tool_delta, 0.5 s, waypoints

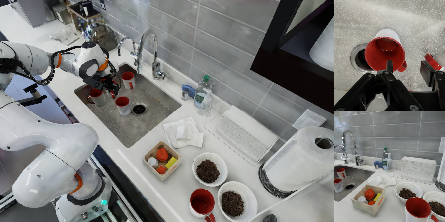R -327 859 801, 10 99 3, -83 7 55, 47. Camera 1047, 0 79 61, 100 0 0

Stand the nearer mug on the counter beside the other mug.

R489511532500499502499
